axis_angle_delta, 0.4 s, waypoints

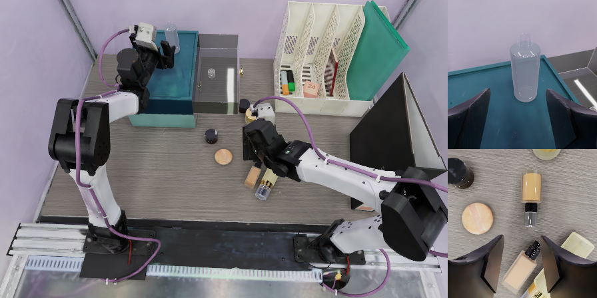R 284 -80 101, 73 18 -66, 20 -98 -5, 46. L 580 225 228, 96 -25 11, -25 -97 -3, 65. Camera -128 7 834, 48 1 -88, 4 -100 1

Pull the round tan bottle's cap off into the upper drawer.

right position: 0.3 -0.7 -2.3; rotation: -0.84 0.45 -0.31 4.1; gripper: 4.7
left position: -0.3 0.5 1.3; rotation: 0.69 -0.73 0.00 1.5; gripper: 6.6
